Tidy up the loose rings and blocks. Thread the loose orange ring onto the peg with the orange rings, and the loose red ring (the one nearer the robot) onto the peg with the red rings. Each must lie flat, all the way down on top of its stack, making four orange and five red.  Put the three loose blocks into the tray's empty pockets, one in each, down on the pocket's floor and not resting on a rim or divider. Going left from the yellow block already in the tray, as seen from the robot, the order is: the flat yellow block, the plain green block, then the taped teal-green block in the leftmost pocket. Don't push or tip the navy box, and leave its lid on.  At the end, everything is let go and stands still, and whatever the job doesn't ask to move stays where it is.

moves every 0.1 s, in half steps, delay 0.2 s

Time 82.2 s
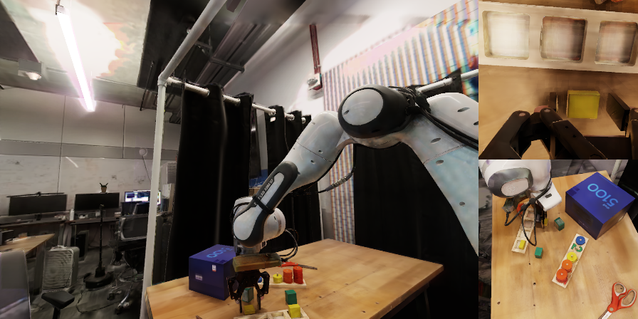C492 R506599418501600497402501482053e578468351

R499502504505504503460
R502502501504502501460
R504502499502500499460
R505502496502500499468
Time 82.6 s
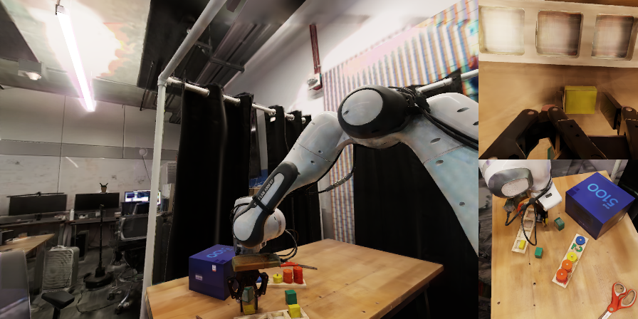C492 R505599419500600499401500484032e578468351

R505502496500500500469
R512478492500500500469
R519452486
R547432467
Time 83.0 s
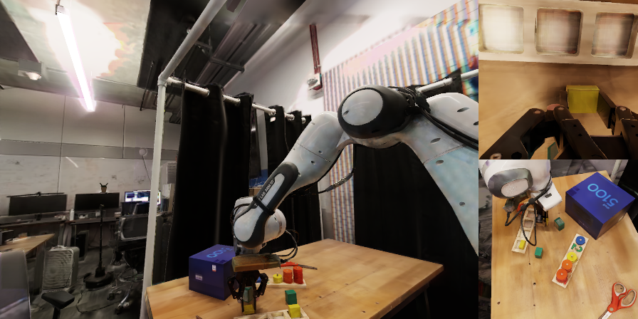C492 R505599419500600500401500484032e578467350

R574418448499502498490
R594424432
R607436424
R601464426496500499490
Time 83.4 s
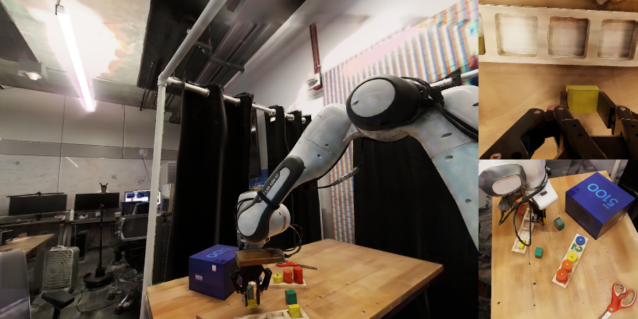C492 R511592417500600502401500485032e582463345

R592486431
R567510446
R543524464
R523526480
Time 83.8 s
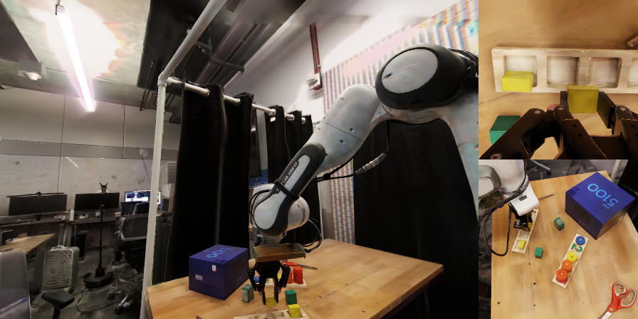C492 R525590407502600501401502487032e589458335

R510522491
R503512497
R498504501
hold
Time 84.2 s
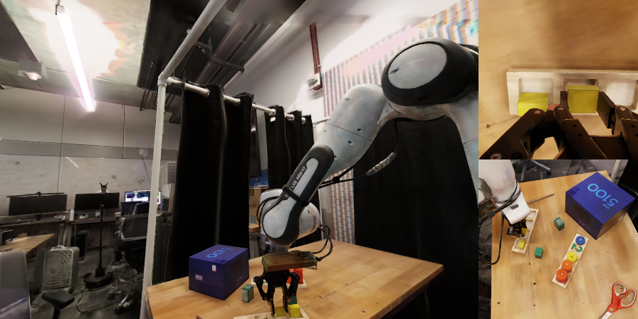C492 R527594405502600501401502487032e590458334

R497500503
hold
hold
hold
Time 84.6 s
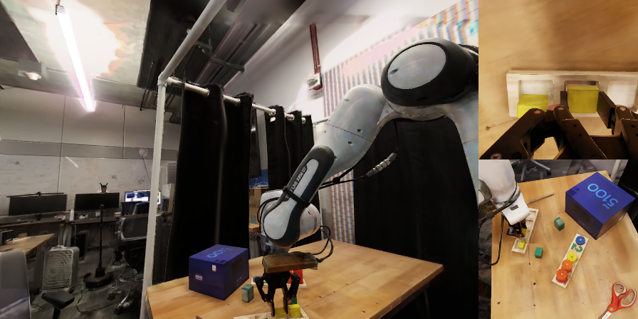C492 R527594405501600501401501486032e590458334

hold
R496498501
R496498501
R494498500
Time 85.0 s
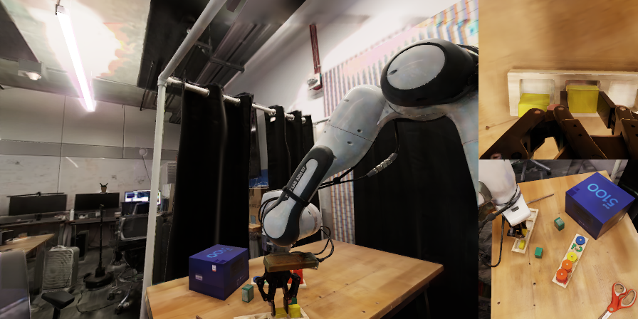C492 R527594405500600500401500485032e590458334

R496498499
R496500501
hold
hold
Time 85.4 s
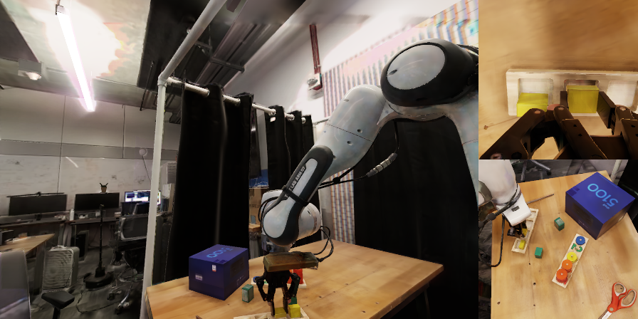C492 R527594405500600500401500485032e590458335

hold
hold
hold
hold
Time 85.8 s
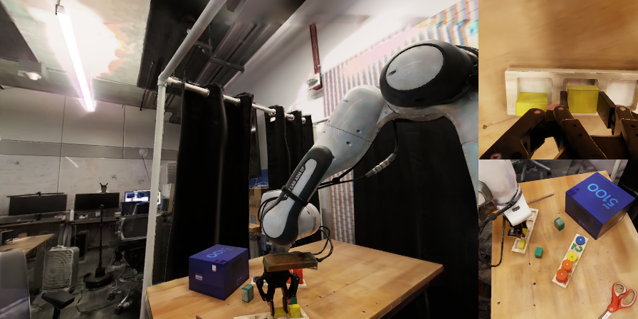C492 R527594405500600500401500485032e590458335

R500502500498502501490
R500506500
R501512502
R499516502
R499514502
R497510503
R497504503502500499518
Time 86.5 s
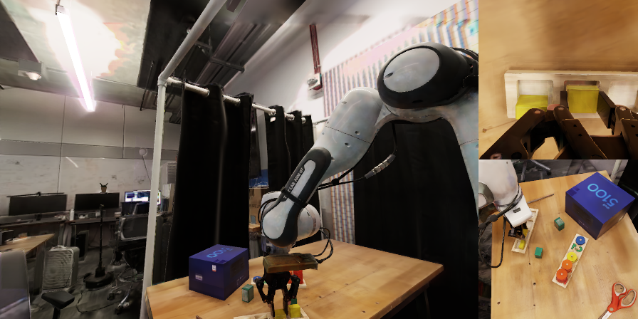C492 R527596405500600499401500486032e589458336

R497502503502500499518
R497500503502500499518
R499500502502500499511
hold
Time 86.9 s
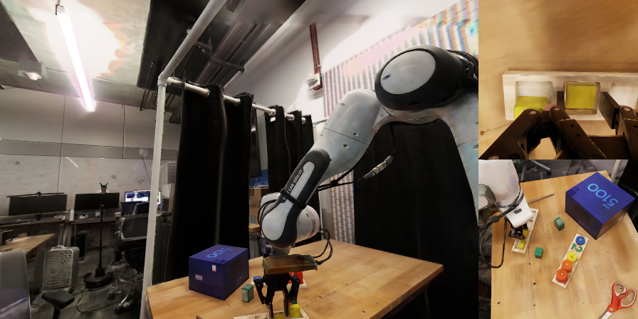C492 R527596405500600499401500486046e589459337

hold
hold
hold
hold
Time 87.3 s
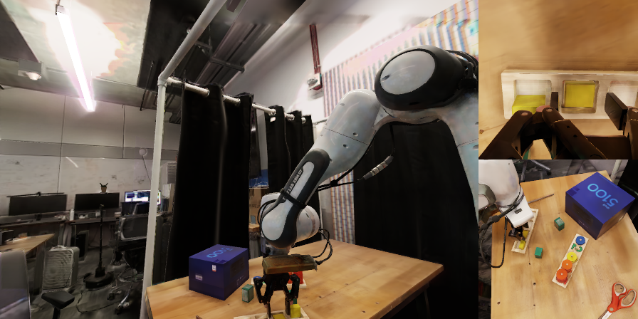C492 R526596406500600499401500486050e589459337

hold
hold
hold
hold
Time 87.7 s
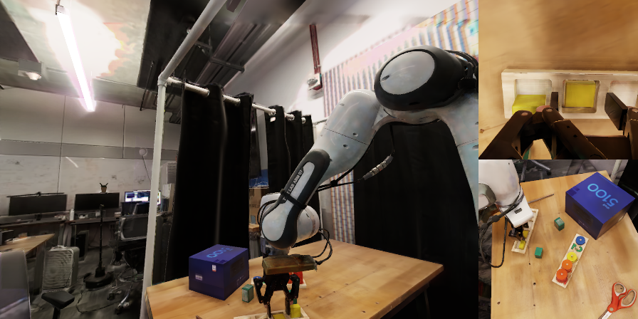C492 R526596406501600499401500486050e589459337

hold
R503476503
R504450505
R525424534
R549404558
R573418582498496499500
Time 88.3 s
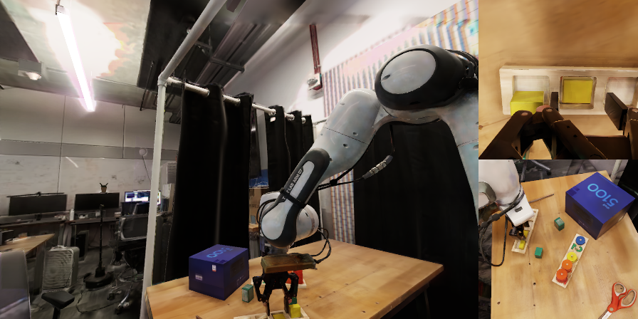C492 R526593408500600500401500486050e590458336

R588440597
R580478586496494501500
R568506573494494500500
R540526544494494500500
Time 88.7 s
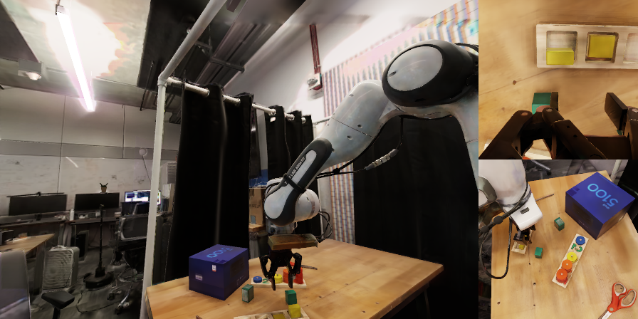C492 R536583422500600503401501487050e593458335

R518538524494494500500
R503530511494496502500
R498516507496496501500
R500504506
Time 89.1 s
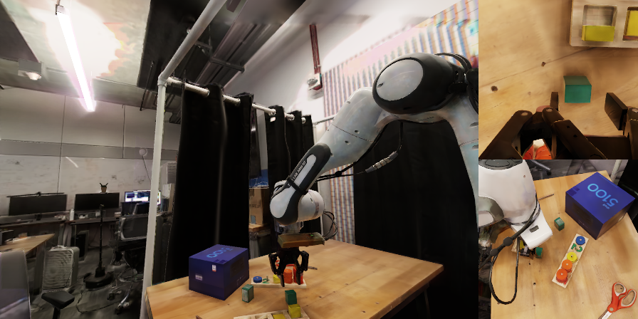C492 R542588427501600501401501486050e593459339

R500496506
R500494506
R502496506
R501496504
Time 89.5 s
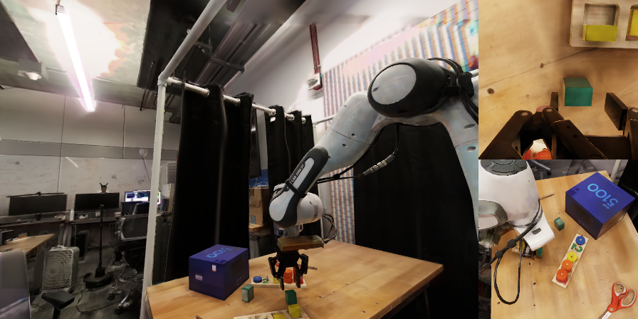C492 R541589427501600500401501486050e592459341

hold
hold
hold
hold
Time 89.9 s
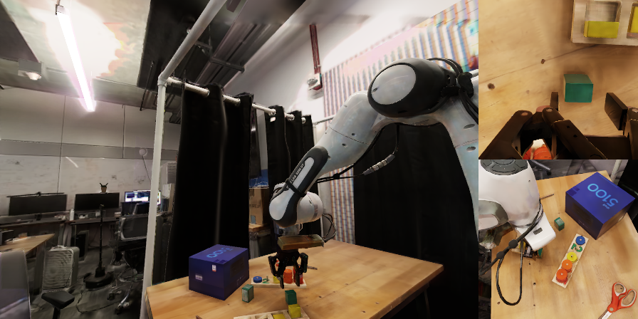C492 R542588428501600501401501484050e592459341

hold
hold
hold
hold
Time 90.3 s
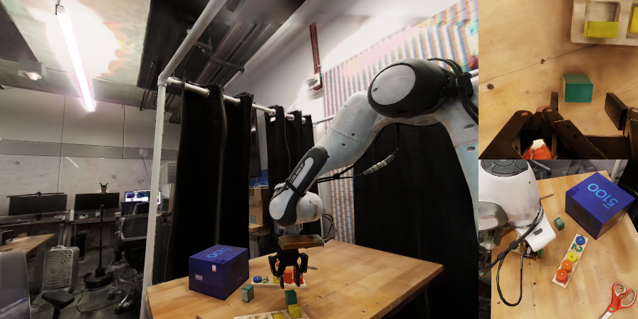C492 R542588428500600500401500484050e592459341

hold
hold
R499516498
R499532498
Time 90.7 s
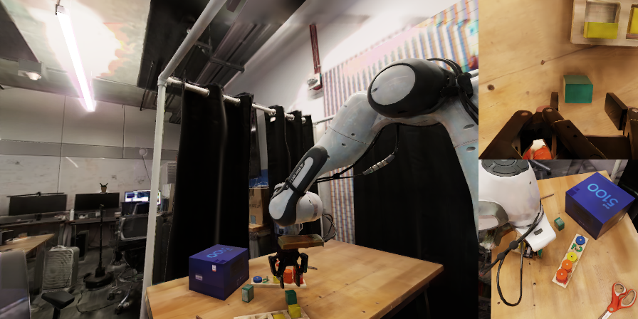C492 R542588428500600500401500484050e592460341

R500542500
R499546502
R497540505
R498532507
R498518507505500503500
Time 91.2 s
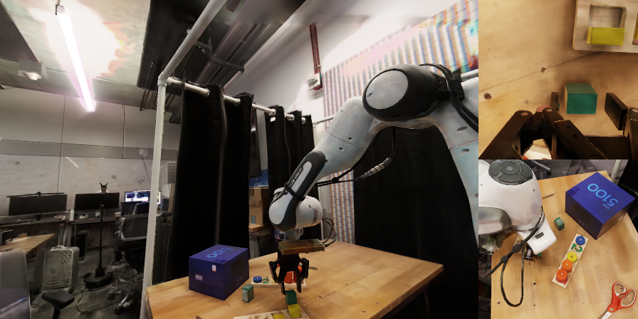C492 R542594427501600497401501484050e591461344

R498510507507500502500
R498504507507500502500
R498502507507500502500
R498502507507500502460
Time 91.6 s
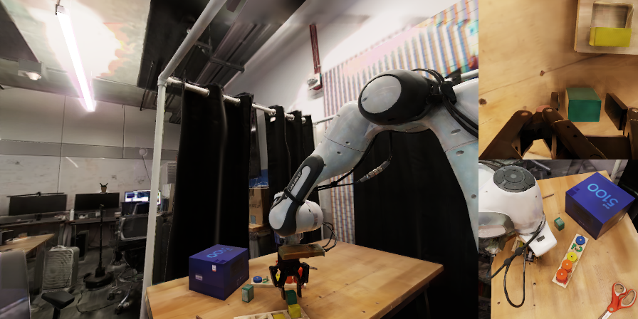C492 R542596427501600497401501484050e590461345

R498502507507500502460
R501502502505500503460
R502504499502500501463
R503504497502500499468
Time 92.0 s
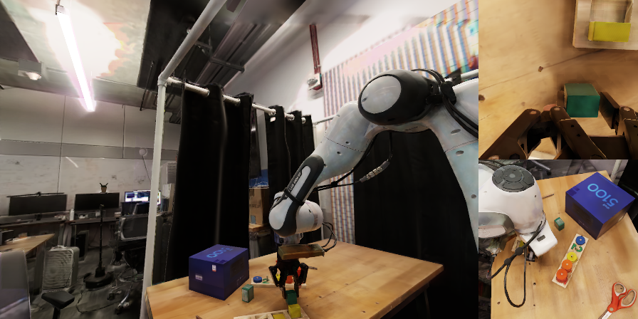C492 R541596428500600499401500484032e590461345

R505504496502500499468
R500478492502500499468
R496452487
R465430460
R437414431
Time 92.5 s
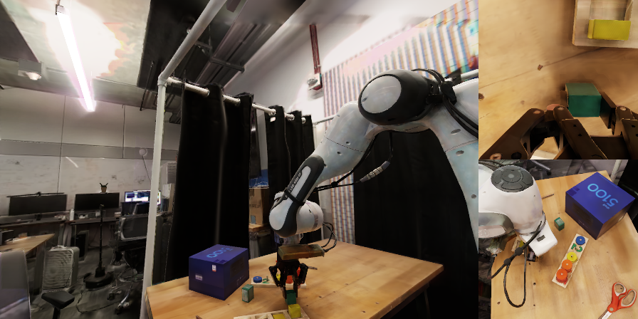C492 R541595428500600500401500484032e590461344

R415422405
R406436390497504497490
R416462394497506497490
R427480403497506497490
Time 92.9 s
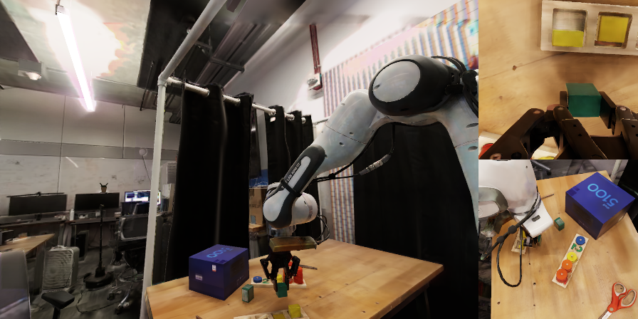C492 R529586420499600502401499483032e590459338

R444500419497506497490
R454512430497506497490
R470524450497506497490
R479534467
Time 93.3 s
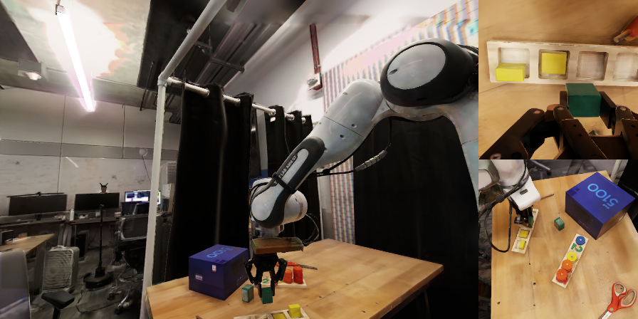C492 R517585407499600500401499484032e589458335

R488536483
R493534492
R495522497
R495512497
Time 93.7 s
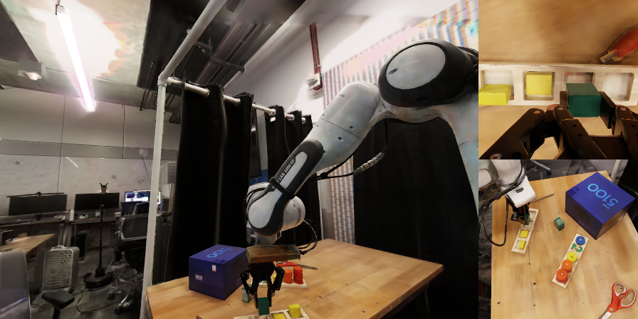C492 R515590404499600499401499485032e588459335

R496502499
R496498499
R496498499
R498498499
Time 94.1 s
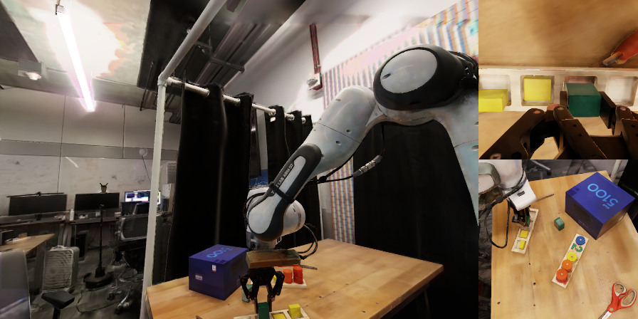C492 R515591404499600499401499486032e587459337

R495498497
R495498497
R498498499
hold
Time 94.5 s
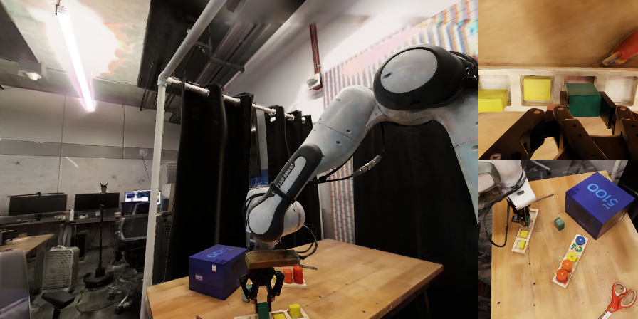C492 R515591403500600500401500486032e587459336

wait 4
R499502504
R499506504
R499512504
R497518505
R495524506
R496528507
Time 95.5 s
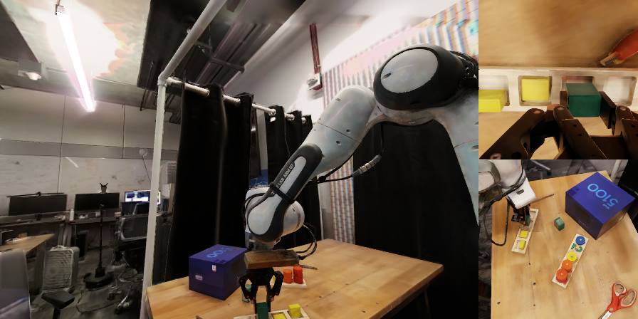C492 R514592403500600500401500486032e586459337

R497522505
R499516504
R499508504498500501518
R499506504500500500518
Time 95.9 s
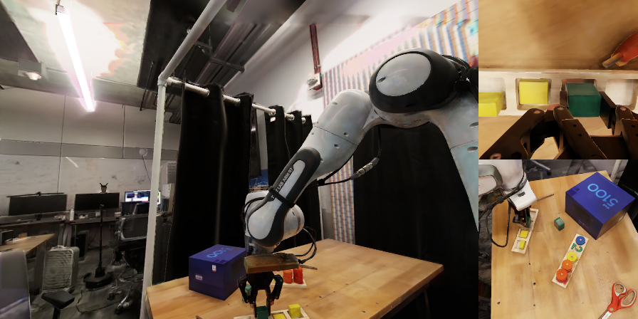C492 R514594403500600500401500486032e585460338

R500504506500500500518
R499504504500500500511
R499506504
R501506504
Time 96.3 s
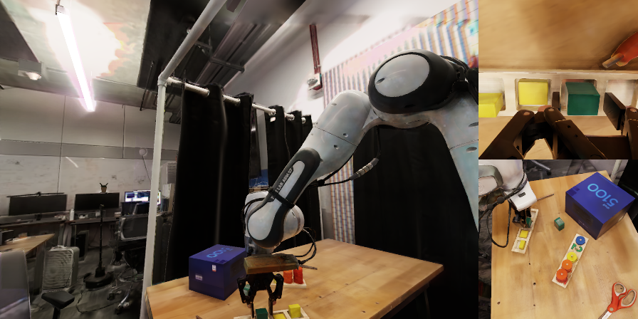C492 R514594404500600500401500486050e585460338

R501506504
R501504504
hold
hold
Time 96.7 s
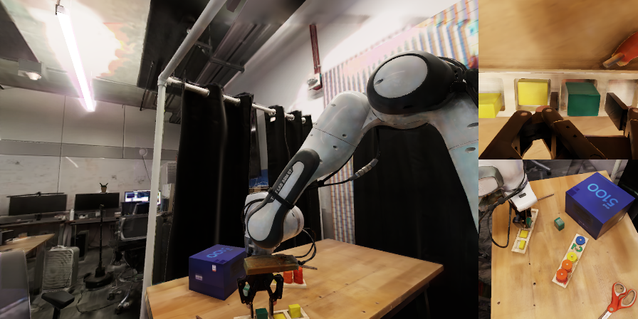C492 R514595404500600500401500486050e585460339

hold
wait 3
R499476502500496500500
R498454507500492500500
R491436538500468500507
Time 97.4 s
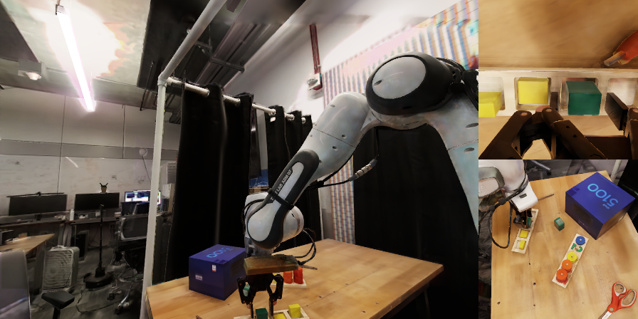C492 R514595404500600500401500486050e585460339

R488422564498444499507
R484428593497424497505
R477444611495416497500
R473472611494416495500
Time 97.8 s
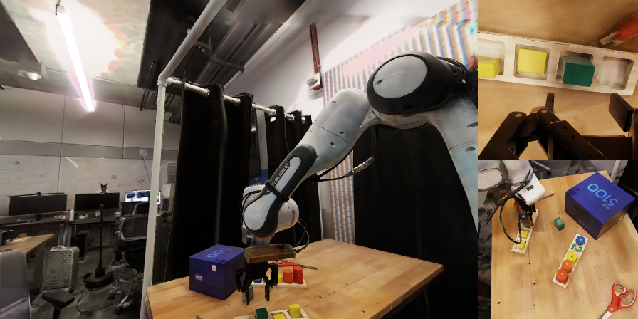C492 R511584415499600503408500461057e585461341

R467496606494420495500
R470516586493430496500
R471524569493438496500
R477530542493456498500
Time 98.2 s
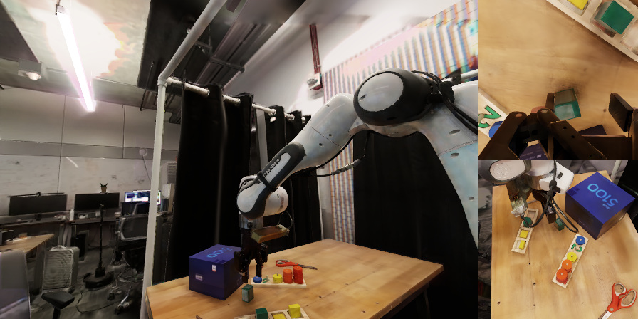C492 R508582431499600503429501429057e582465349

R482530522493470498500
R485520505495482497500
R488506495496488499500
R489496493496492499500
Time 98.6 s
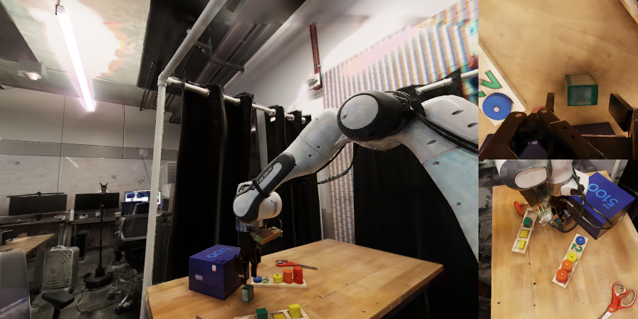C492 R507587436500600502439501421057e580469355

R491492492496494499500
R493492492496494499500
R495494489496494499500
R495494491
